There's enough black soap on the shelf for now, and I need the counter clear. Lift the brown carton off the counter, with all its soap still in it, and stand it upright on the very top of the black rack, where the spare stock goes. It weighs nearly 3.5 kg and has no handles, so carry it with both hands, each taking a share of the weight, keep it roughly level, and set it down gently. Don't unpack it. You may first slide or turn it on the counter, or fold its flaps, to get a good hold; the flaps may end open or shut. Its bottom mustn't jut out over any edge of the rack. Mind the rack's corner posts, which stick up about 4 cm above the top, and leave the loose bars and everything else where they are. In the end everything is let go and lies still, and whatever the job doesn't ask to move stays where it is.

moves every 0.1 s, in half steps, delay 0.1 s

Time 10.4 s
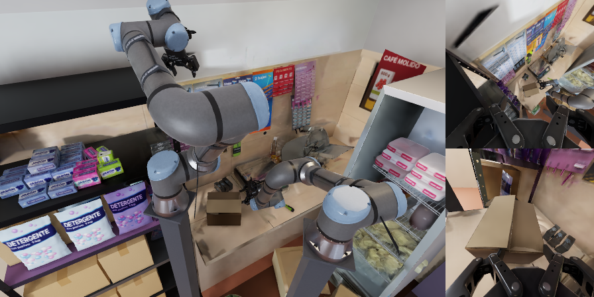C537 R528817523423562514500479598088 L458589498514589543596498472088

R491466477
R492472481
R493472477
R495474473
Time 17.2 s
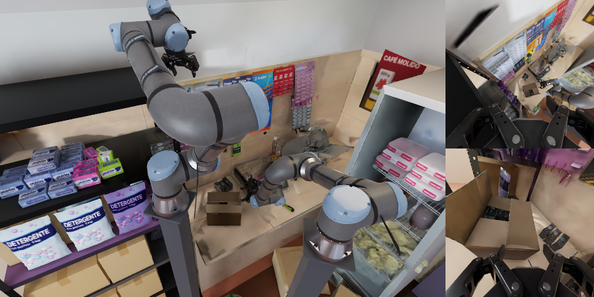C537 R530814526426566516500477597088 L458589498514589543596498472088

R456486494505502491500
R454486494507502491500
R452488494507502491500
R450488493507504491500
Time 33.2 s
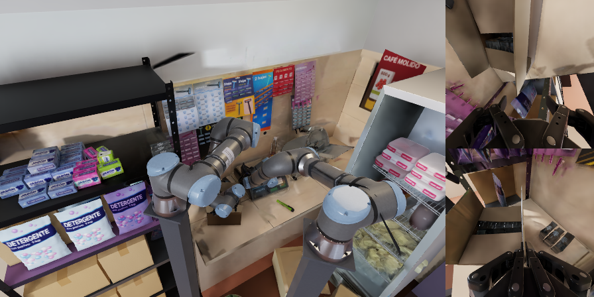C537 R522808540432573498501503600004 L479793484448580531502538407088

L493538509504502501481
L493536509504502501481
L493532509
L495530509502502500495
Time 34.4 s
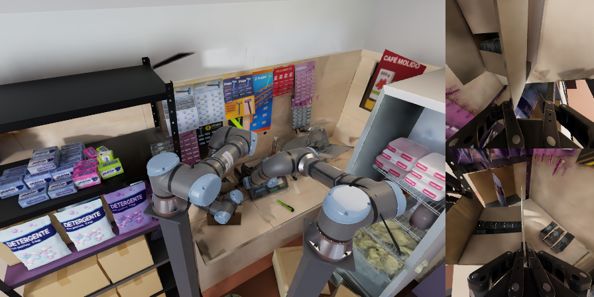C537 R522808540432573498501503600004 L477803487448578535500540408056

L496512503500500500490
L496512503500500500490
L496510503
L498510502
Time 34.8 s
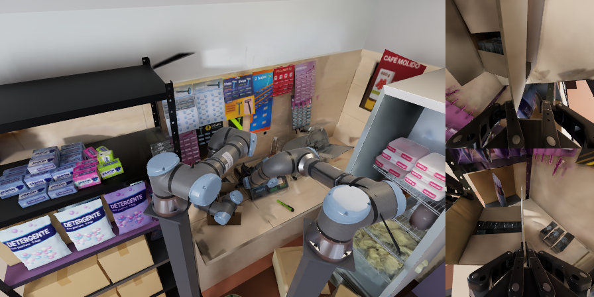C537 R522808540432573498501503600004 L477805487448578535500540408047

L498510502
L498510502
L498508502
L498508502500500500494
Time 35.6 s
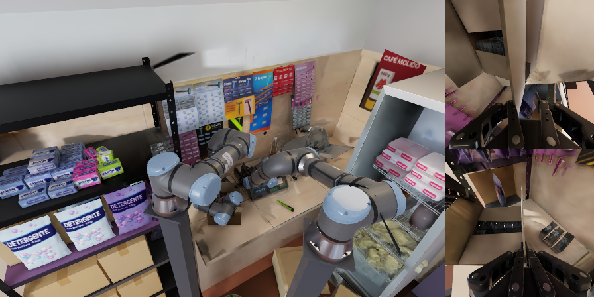C537 R522808540432573498501503600004 L476807487448578534500540408040

L496506501
L498504502502500500460
L500502502502500500460
L500502502502500500461
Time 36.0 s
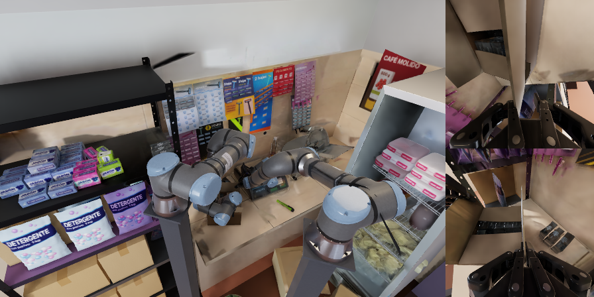C537 R522808540432573498501503600004 L476807488448578535500540409040

hold
L500500500500500498475
L500500500500500498489
hold
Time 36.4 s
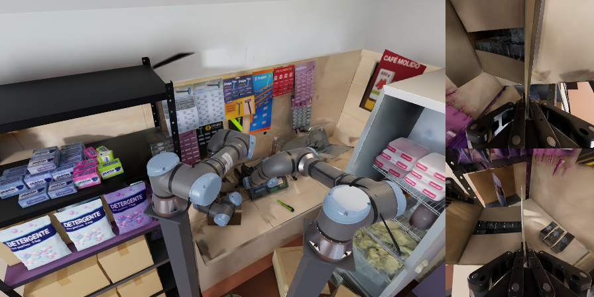C537 R522808540432573498501503600004 L476807488448578535500541409005

hold
hold
hold
hold
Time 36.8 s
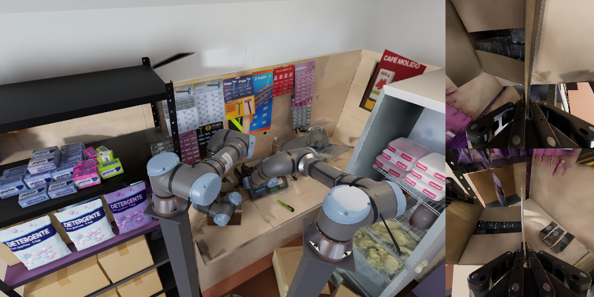C537 R522808540432573498501503600004 L476807488449578535500541409005

hold
R500488500 L500488500
R500476500 L500476500
R502464500 L502464500
R501454504 L502454502
R499442510 L503450504
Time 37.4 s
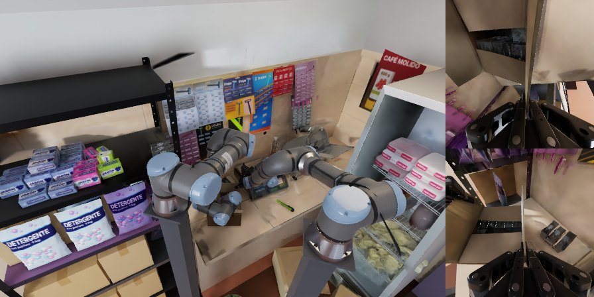C537 R523806538432574497501505600004 L476805487449579534500540408005

R501440510 L503448506
R501452510 L503460506
R499462510 L503470506
R499474510 L501480506
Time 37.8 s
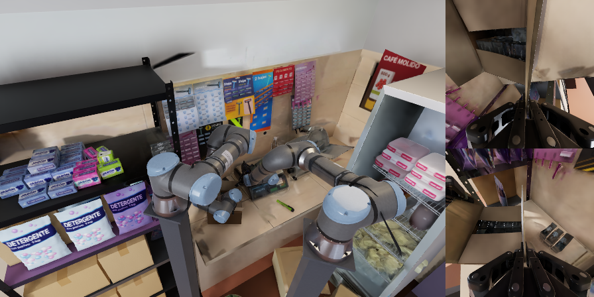C537 R523801538432574497501505600004 L476800487449579534500540408005

R497480510 L501488506
R497484510 L501492506
R497486510 L501494506
R497488510 L501494506
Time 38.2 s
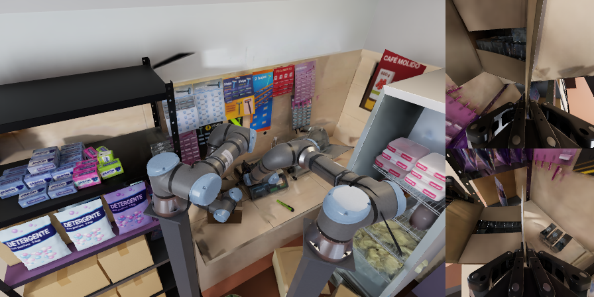C537 R523800538432574497501505600004 L476799487449579534500540408005

R497490508 L501496504
R497494504
R500496502
hold
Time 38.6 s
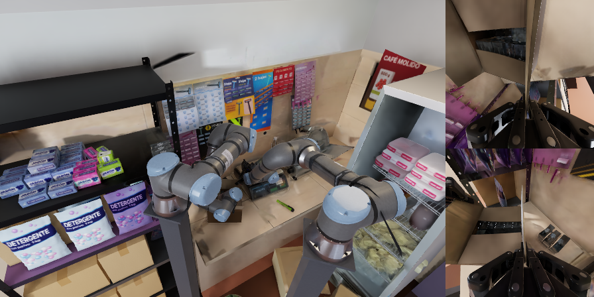C537 R523799539432573498501504600004 L477798488449578535500541409005

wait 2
R500504498
R500504498
R500504498
R500504498
R500504498
hold
R502492498 L500488498498500502496
R504480497 L502476498
R506468497 L504464499
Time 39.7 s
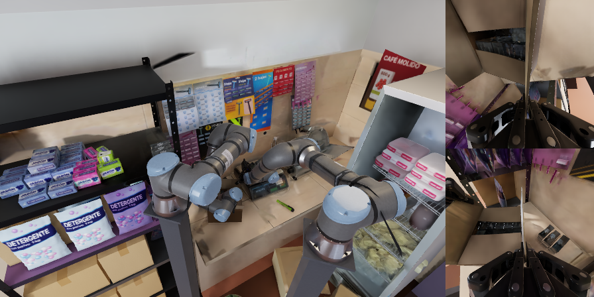C537 R523799539432573497501504600004 L477798488449579535500540409005

R506454501 L506456501498500500496
R508448503 L508452503
R508446503 L508450501498500500496
R508446503 L508448501
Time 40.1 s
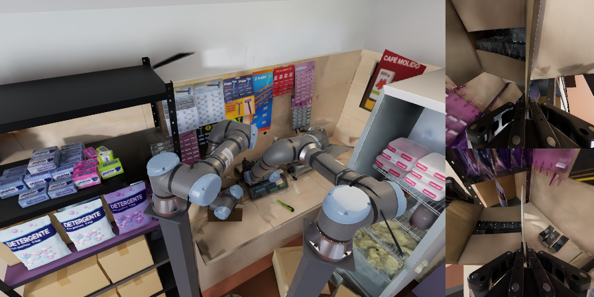C537 R524794539432573497501504600004 L477793488449579534500539408005

R508446503 L508448501
R508446503 L508448501498500500496
R510446501 L510450501
R510446501 L510450501496500499496
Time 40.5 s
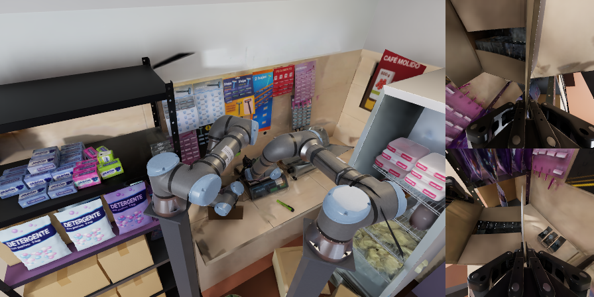C537 R525788539432573497501504600004 L478787488449579533500539408005

R512446502 L512450502
R512446502 L512450502
R512446502500500500497 L512448502496500501496
R512446502 L512448500
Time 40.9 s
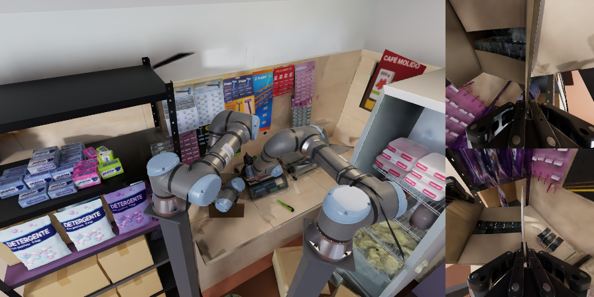C537 R526783539432573497501504600004 L480782488449580532500537407005

R512446502 L512450500
R512446502 L512450500496500499496
R514446502 L512450500
R514446500500502502497 L514450500
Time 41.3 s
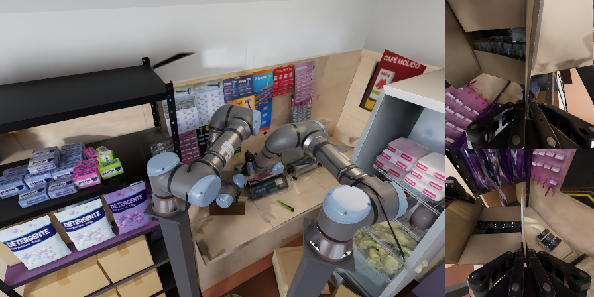C537 R527778539432573497501504600004 L481776488449580531500536407005

R514446500 L514450500496500499496
R514448500 L514450500
R514448500 L514450500496502499496
R514446502 L514450502
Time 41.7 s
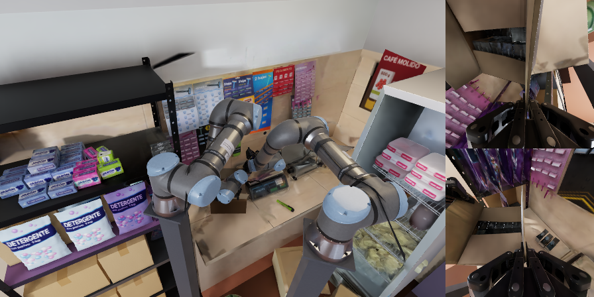C537 R529772538432573497501505600004 L483771488449581530500534406005

R514448502500500500497 L514450502496502499496
R516446500 L516450500
R516448500 L516452500496500501496
R516448500 L516452500
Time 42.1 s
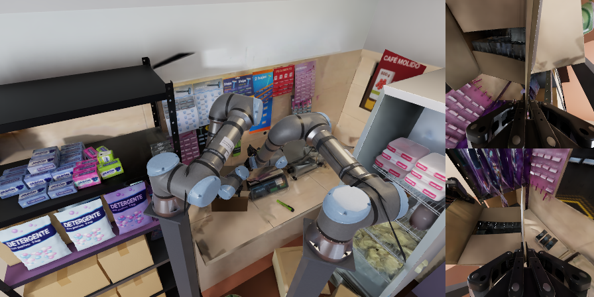C537 R531766538432573497501505600004 L484764488449581529499533406005

R516448500 L516452500496500501496
R516448500498500500497 L516450500496500501496
R516448500 L516450500494500499496
R516448498 L516450500
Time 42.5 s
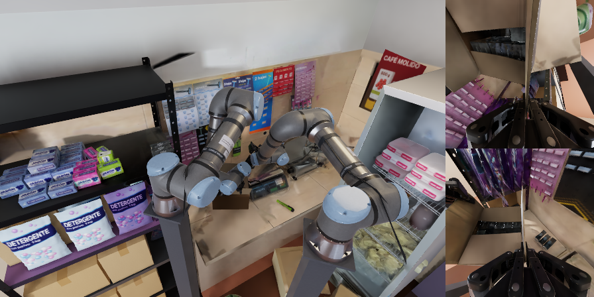C537 R533760538432573497501506600004 L486759488449581527499531405005

R516448498 L516452500
R516448498 L516452500496500499496
R518448498 L518452500496500499496
R518448498 L518452500494500501496
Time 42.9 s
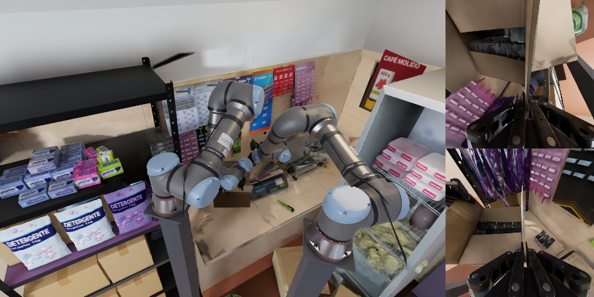C537 R535754538432573496501506600004 L488753488449582526499529404005

R518450498 L518450500
R518450498 L518450500
R518450498500500502497 L518450500496500499496
R518448498 L518452500496500499496
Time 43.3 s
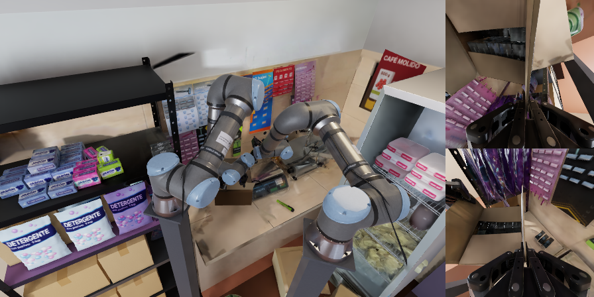C537 R537749538432573496501506600004 L490747488449582524499527404005

R518448498 L518452500494500499496
R518448498498502502497 L518452500
R518448498 L518452500494500499496
R518450498 L518452500
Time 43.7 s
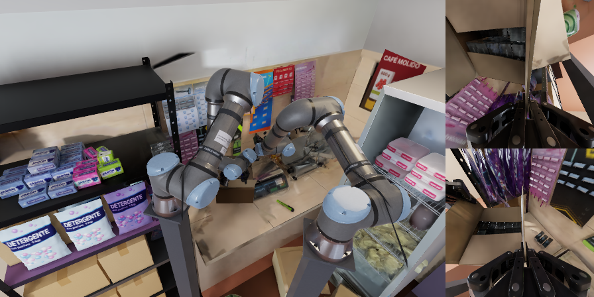C537 R539743537432573496502507600004 L493742488449583522499525403005

R518448498 L516452500496502499496
R518448498 L516450500496502501496
R518448498 L516450502496502501496
R518448498 L518450500494502501496
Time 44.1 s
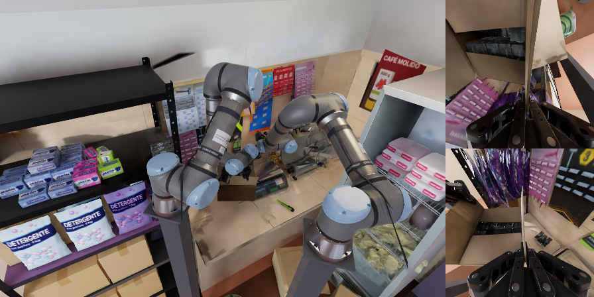C537 R541739537432573496502508600004 L494737488449584521498523403005

R518450498 L518452502
R516450498 L516452502
R514448498500502500497 L514452502496500499496
R514448498 L512450504496500499496
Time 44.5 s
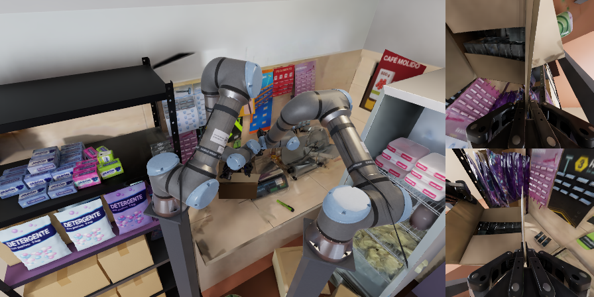C537 R543733537432573496502508600004 L496731488449584519497521402005

R514446498 L512450504496502499496
R514446498 L510448503
R514448498498502500497 L510448503496502499496
R514448498 L510448503496502499496
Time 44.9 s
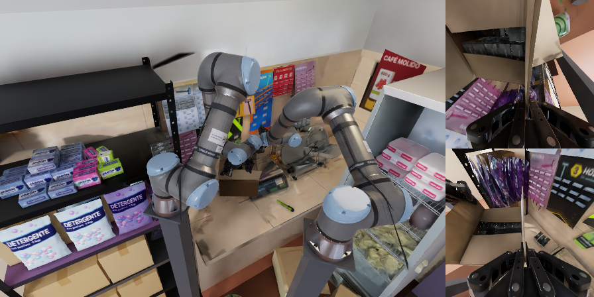C537 R545726537432573496503508600004 L498725489449584518497519402005

R512448498500504500497 L510450503494502499496
R512448500 L507450505
R510448499 L507450507496504501496
R510448499500504500497 L505450507
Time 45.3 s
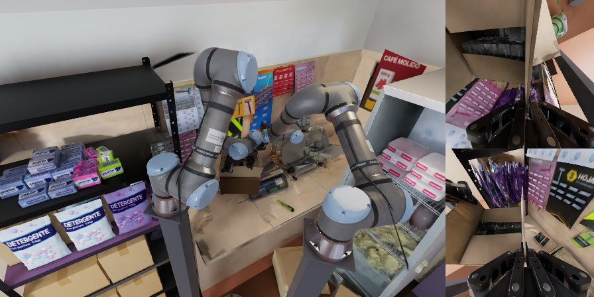C537 R547721536432573497504508600004 L499719489449585516496517401005

R508446499 L503448506496504501496
R508446497 L503448506
R508446497500504500497 L501448506496504499496
R508446497 L501448508
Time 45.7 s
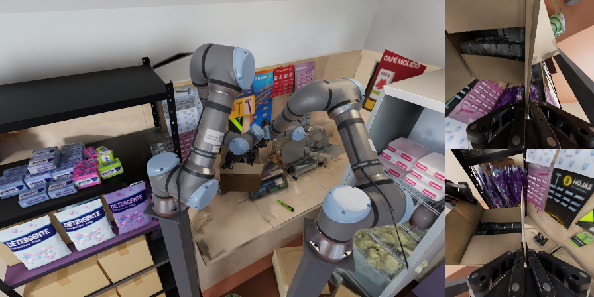C537 R547716536432573498505508599004 L499714489449585516494515401005

R508448497500504500497 L501448508496504499496
R508448497 L501448508
R506448497500506500497 L499448508498504500496
R506448497 L497448508498504500496
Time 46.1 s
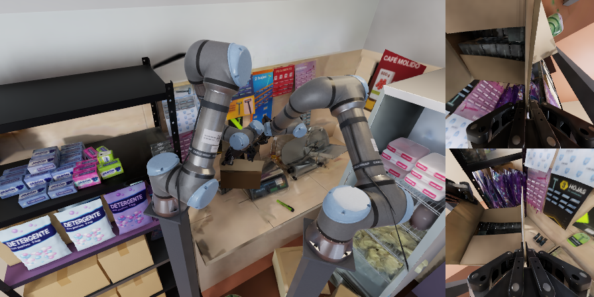C537 R548709536432573499507509599004 L499707490449585515493513401005

R504448499 L497448508498504500496
R504446499500506500497 L497450510498504500496
R504446499 L497450510496504499496
R504446499 L497450510496506499496
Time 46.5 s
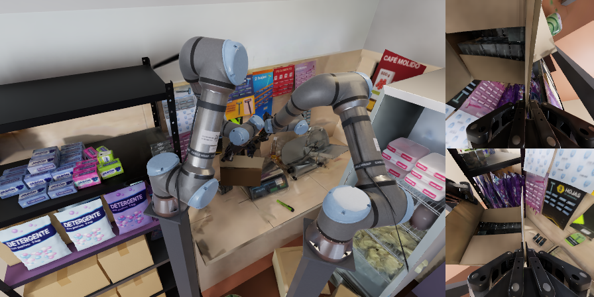C537 R549704536432573500509509599004 L499702491450585515491512401005

R504448497500504502497 L497450510496506499496
R503448496500506502497 L495448509
R503448496 L493448509498506500496
R501448496500506500497 L493448509
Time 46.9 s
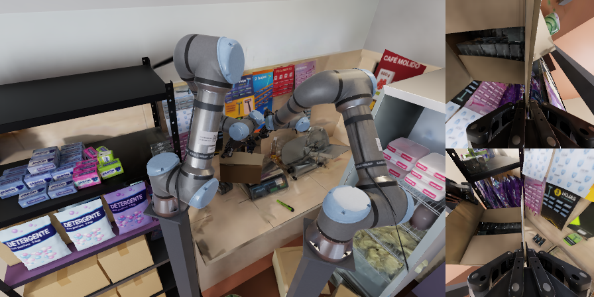C537 R549697535432573501511509599004 L498696492450585515489510401005

R500448498 L493448509498504500496
R498448498500506500497 L491450509498504502496
R498448498 L490450511498506502496
R498448498500506500497 L490450511
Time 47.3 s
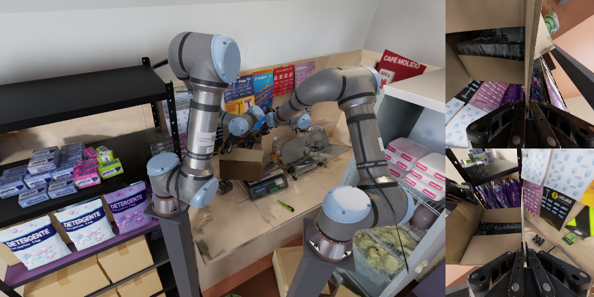C537 R549692535432573502513509599004 L497690493450585515487510401005

R498448498 L490450511498506500496
R499448496500506500497 L490450511
R497448496 L489450511498506500496
R497450496500506500497 L489450511
